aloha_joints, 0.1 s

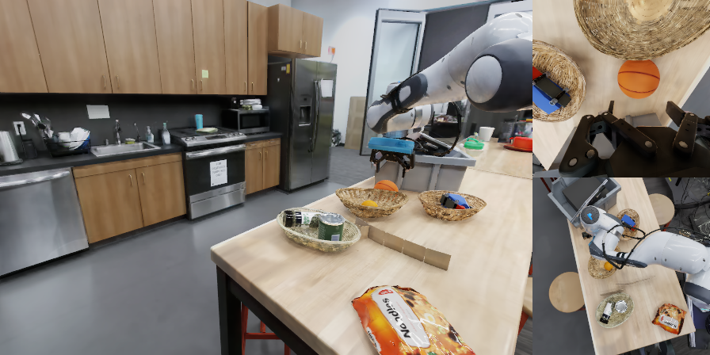R joints -15 36 -15 -80 1 127 39, 679 -365 105, 9 -21 -97, 91 41 0, 89. Camera 66 493 403, 84 -44 -32, -46 -89 1
[-0.264, 0.629, -0.255, -1.389, 0.019, 2.212, 0.686, 1.00]

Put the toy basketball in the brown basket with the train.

[-0.265, 0.630, -0.254, -1.392, 0.021, 2.220, 0.685, 1.00]
